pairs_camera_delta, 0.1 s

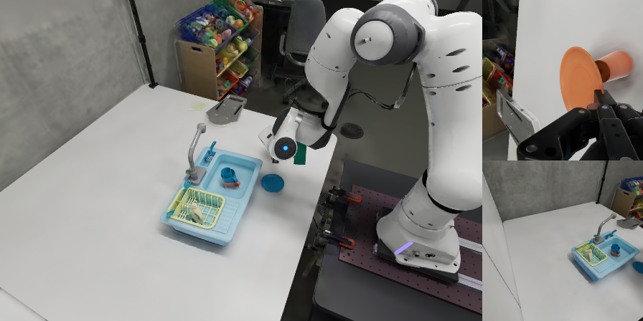R 146 -56 1142, 4 -6 100, -6 100 6, 2. Camera 907, 0 -68 -74

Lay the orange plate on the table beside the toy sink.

position x=+10 y=-5 z=-13 rotation rx=-0.4 ry=+1.3 rz=-0.6 grip=-2
